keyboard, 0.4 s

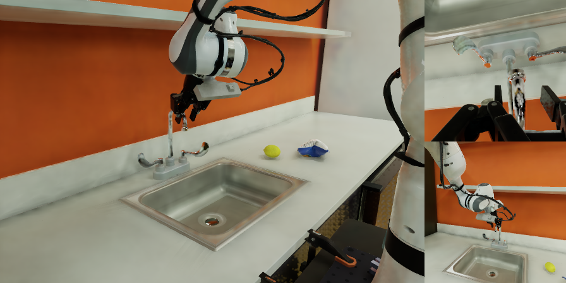R -83 208 946, -30 86 40, -79 1 -61, 49. Camera 526, 0 29 96, 100 0 0

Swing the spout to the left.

> a33 s11 i1 e9 j1 x12
